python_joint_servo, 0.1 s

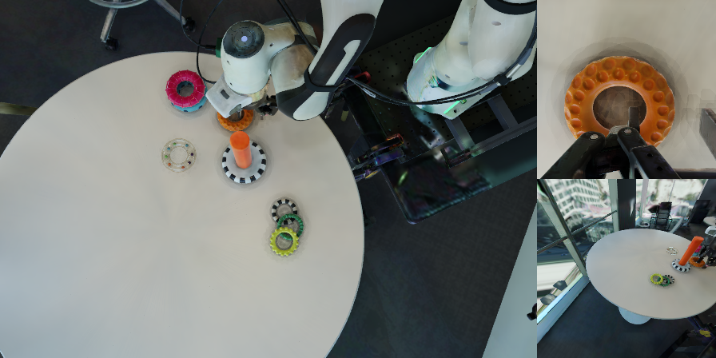R joints -31 15 15 -144 -6 159 -71, 452 -119 29, 1 1 -100, -87 49 0, 50. Camera 568 238 1066, -8 -18 -98, -91 41 0
arm.servo_j([-0.546, 0.259, 0.260, -2.509, -0.101, 2.768, -1.242])
arm.gripper.move(0.050)

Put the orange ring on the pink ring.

arm.servo_j([-0.523, 0.301, 0.230, -2.484, -0.142, 2.778, -1.207])
